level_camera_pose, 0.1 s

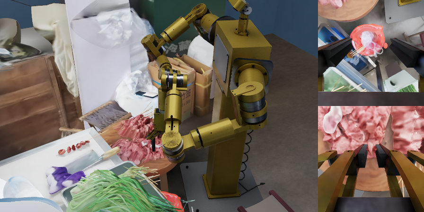R -3 1325 1655, -26 96 -7, -53 -8 84, 18. L 20 1149 1313, 0 100 0, 100 0 -10, 77. Camera 1369, 0 56 83, 100 0 0
R499831664474596493447492584018 L505787578500600500600500490077

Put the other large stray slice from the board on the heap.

R499831664474596492447492584020 L505787578500600500600500490078
